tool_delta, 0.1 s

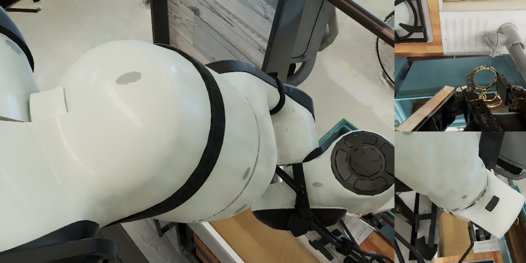R 270 723 266, 28 93 22, -65 1 76, 34. Camera 1033, 0 87 49, 100 0 0

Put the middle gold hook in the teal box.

R461499493499492499466
